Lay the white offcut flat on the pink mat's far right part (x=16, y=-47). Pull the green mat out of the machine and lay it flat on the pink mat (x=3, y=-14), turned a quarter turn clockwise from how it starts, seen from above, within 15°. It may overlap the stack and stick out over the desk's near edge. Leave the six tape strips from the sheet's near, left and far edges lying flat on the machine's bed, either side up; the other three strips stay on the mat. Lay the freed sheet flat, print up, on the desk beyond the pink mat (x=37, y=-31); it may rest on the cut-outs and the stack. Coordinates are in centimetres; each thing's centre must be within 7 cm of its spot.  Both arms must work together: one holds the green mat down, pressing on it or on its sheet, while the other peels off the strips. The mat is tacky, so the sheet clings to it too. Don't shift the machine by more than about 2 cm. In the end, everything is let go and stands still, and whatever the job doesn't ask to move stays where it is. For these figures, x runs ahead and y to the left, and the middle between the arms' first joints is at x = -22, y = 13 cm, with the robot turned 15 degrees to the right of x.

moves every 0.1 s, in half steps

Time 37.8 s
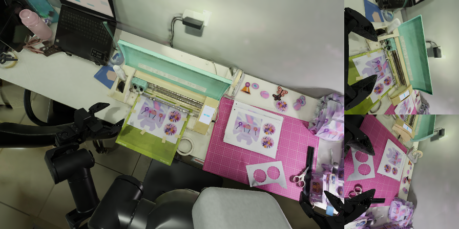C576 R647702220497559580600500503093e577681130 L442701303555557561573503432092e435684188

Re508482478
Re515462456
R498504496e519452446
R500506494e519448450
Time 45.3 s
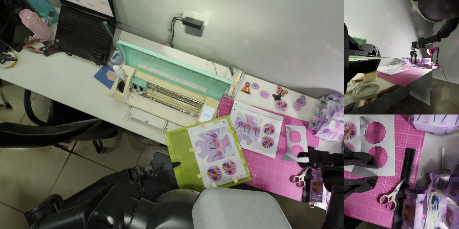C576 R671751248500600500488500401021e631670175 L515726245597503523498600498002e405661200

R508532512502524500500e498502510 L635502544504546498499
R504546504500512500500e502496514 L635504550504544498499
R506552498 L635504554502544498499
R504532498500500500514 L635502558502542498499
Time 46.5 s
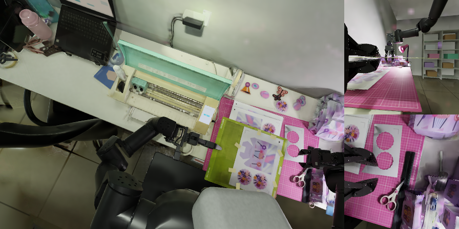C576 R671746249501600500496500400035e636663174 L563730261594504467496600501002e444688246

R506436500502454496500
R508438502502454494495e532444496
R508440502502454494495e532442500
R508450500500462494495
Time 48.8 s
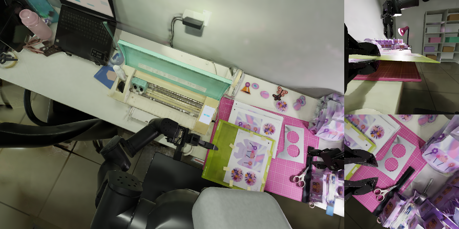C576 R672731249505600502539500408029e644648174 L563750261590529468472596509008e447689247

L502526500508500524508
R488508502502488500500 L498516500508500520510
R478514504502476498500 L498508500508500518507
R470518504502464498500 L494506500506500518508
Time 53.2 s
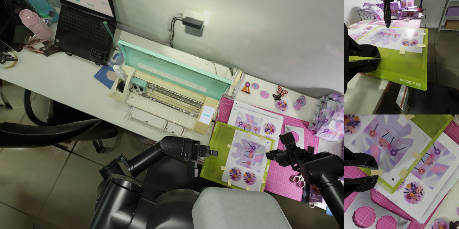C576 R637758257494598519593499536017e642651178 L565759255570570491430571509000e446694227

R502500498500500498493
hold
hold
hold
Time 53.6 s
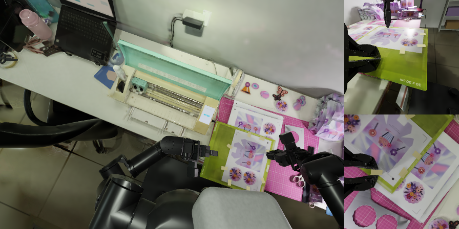C576 R637758257495598519593498536015e643651178 L565759255570570491430571509000e446694227

R498486498500500500507 L498504500
R498472498 L496508500
R500446506 L496506500
R502424514
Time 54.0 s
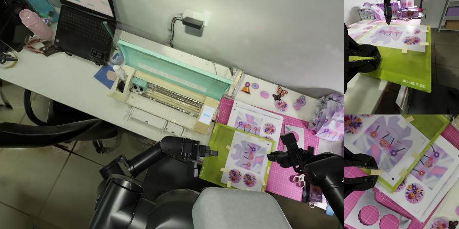C576 R635752255494598517593499536015e643649177 L565760255571570491430571509000e446694227

R452428535508490502500
R405444549512480506500
R369458556514474510500 L502498500
R367462556514474510500e482538532 L504494500
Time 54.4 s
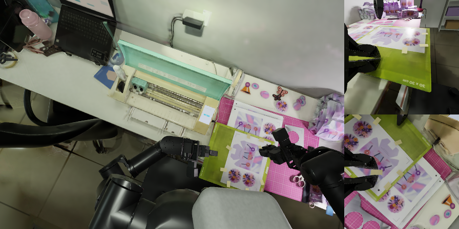C576 R616742263487597522588501548015e643650181 L564760255570571491430571509000e446694227

R365464554514476510500e477546542 L504494500
R363466556514476510500 L504494500
R365466554512476508500 L504496500
R365464556514476508500 L504496500
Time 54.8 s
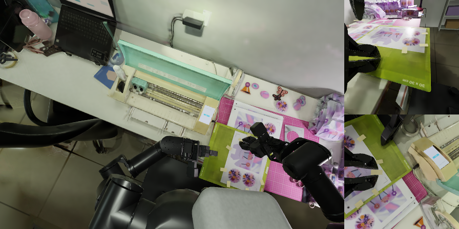C576 R588736273477594527578502562015e637658191 L564760255570571491430571509000e446694227

R363464556514474510500 L504496500
R367466554512474510500 L504494500
R367472558512476510500 L504496500
R371478560512478510500
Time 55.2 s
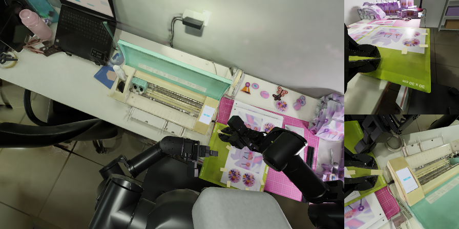C576 R561731283465589529566501575015e628663205 L565759255570571491430571509000e446694227

R371488562510480510500
R371494566510480510500
R373500568510482512500
R377504570508482512500
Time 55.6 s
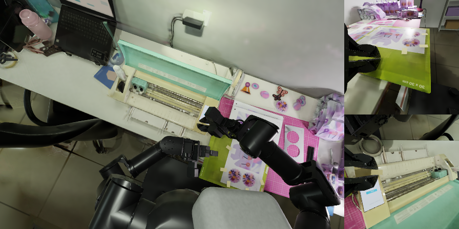C576 R533731296453583529554501584015e615665220 L565759255570570491430571509000e446694227

R379508570508482510500
R379508574508484510500
R389516565506486510500
R401522559506486508500
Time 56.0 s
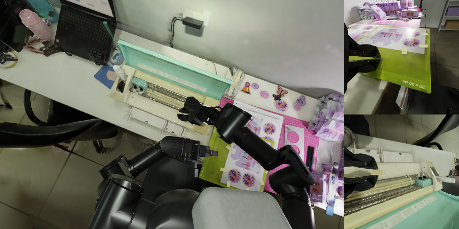C576 R508733309443578527544501590015e599666231 L565759255570570491430571509000e446694227

R441542539504492504500
R472558522
R498572510
R498570502
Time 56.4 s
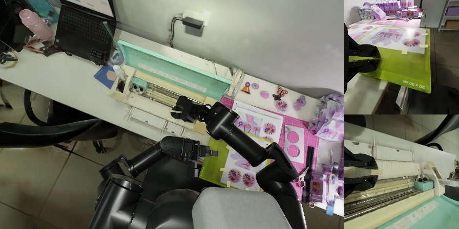C576 R502745313441576527541500591015e590667233 L565759255570570491430571509000e446694227

R504542502500500500514
R502514502500500500510
R500496506502500500507
R500494506
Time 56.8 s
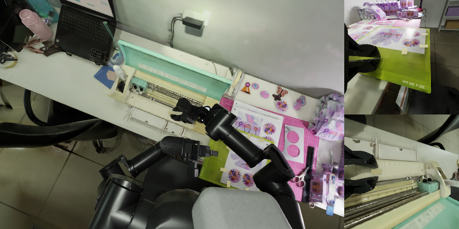C576 R502749312441577526541501591025e588669233 L565759255570570491430571509000e446694227

R502494506
R502496506
R502496506
R502496504
hold
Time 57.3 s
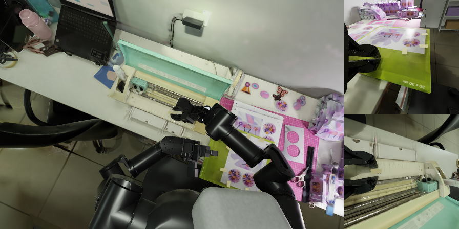C576 R502748313441576526541500591025e589668233 L565759255570570491430571509000e446694227

hold
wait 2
R500466500
R500432500
R532416486500504498500
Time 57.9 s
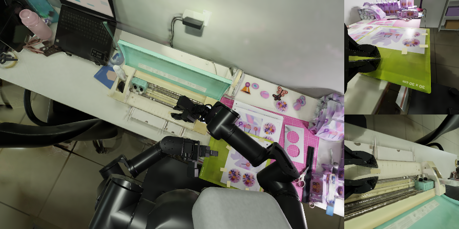C576 R504740312442577526542501591025e593667233 L565759255570570491430571509000e446694227

R568424467498508494500
R601454451496512492500
R611472441496516490500
R623486430492518488500
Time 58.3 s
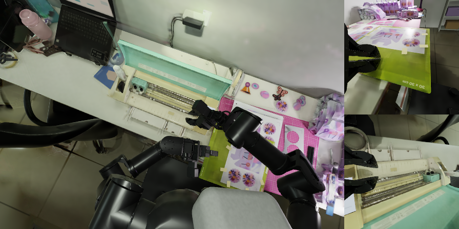C576 R526732302452583529552500586025e610665225 L565759255570570491430571509000e446694227

R619484430492516490500
R621488438494514490506
R623496440494510490506e567492429
R629506448494504488505e569474435
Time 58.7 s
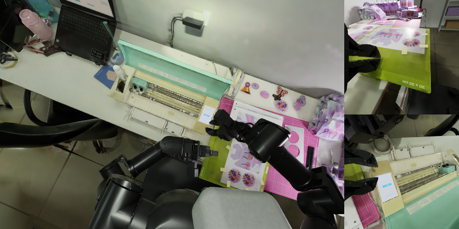C576 R551730289461587529559500581029e625663212 L565759255570570491430571509000e446694227

R631514454494498486500
R638526466494490484500
R638534472492484484500
R644542476492482482500
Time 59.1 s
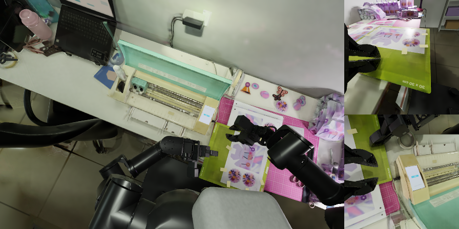C576 R578735283467592522551497586030e637652202 L565759255570570491430571509000e446694227

R646544480492482480500
R646546480492480480500e520478470
R644546480492480482500e514490472
R642548476492482484500
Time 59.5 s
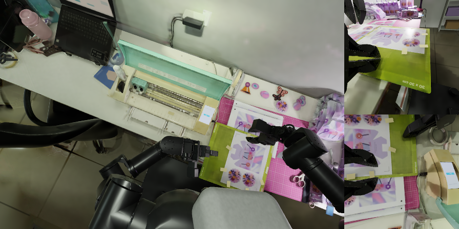C576 R607743280477596514536495593030e641647197 L565759255570570491430571509000e446694227

R640548478492482484500
R620538482492486486500
R598530485492490488500
R552516491496494494500
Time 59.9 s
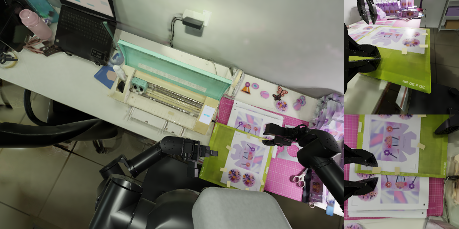C576 R628750277484598508526497597030e642646196 L565759255570570491430571509000e446694227

R516506498e498510496
Re498510496
R496504498
R496504498
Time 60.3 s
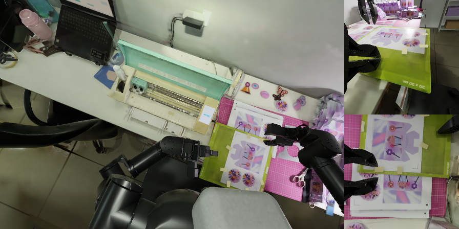C576 R629750277484599507525497597030e642647196 L565759255570570491430571509000e446694227

hold
hold
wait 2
R500522492500496500500
R500542486500490500500
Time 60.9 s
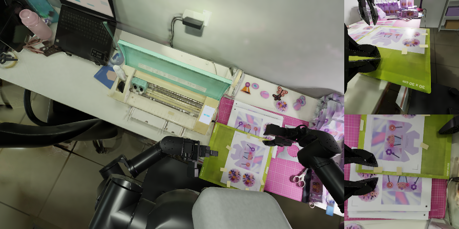C576 R629753277484598507523497597030e641648196 L565759255570570491430571509000e446694227

R500542484498492500500
R502530492
R502514500500500498485
R502506500500500498485
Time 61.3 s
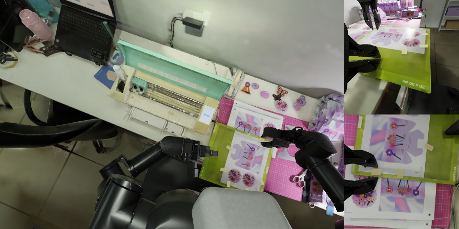C576 R629758275484599506521498598024e640650197 L565759255570570491430571509000e446694227

R500502500502500500488
R500502500502500500495
hold
hold
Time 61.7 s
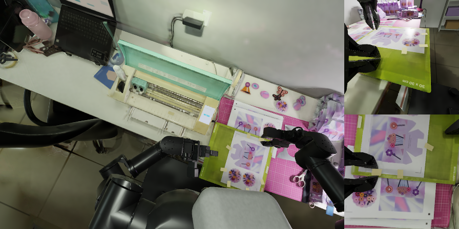C576 R629758275484598507521497598020e640649196 L565759255570570491430571509000e446694227

R500502498500500500506
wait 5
R500488498 L498504500
R500476498 L496508500
R500452502 L496506500
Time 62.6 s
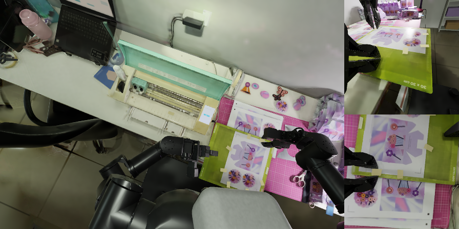C576 R629755274484599506521498598020e641648195 L565760255571570491431571509000e446694227

R498432508 L496504500
R454430517504508504500 L496504500
R408438521506516510500 L496504500
R370450526508518516500 L498500500
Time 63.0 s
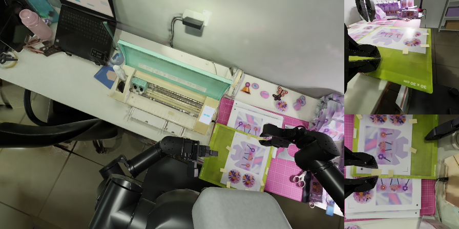C576 R618744276481598509530497595020e642646194 L565760255571570491430571509000e446694227

R366458526508520516500e486532508 L502496498
R356462524506520516500e476546518
R354462524506520518500
R356462524508520516500
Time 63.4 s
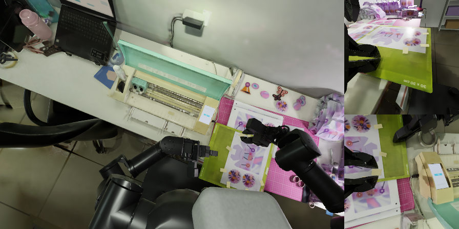C576 R591738280474595517547497588020e638654197 L565760255570571491430571509000e446694227

R360462524508520516500
R354464524508518518500
R358464528508518518500
R356472532506510518500
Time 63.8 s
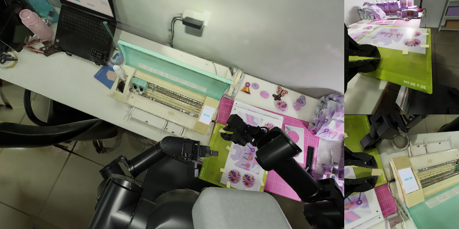C576 R563732284467591525558499581020e626666205 L565759255570570491430571509000e446694227

R358478538506504516500
R365490544506496514500
R369496548506492514500
R375504552506488512500
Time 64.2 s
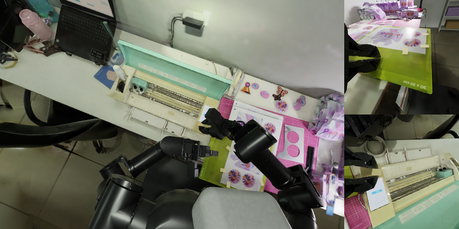C576 R536731293457586528556501583020e609674215 L565759255570570491430571509000e446694227

R373504554506484512500
R377508552506484510500
R375508552506484510500
R391516545506486508500
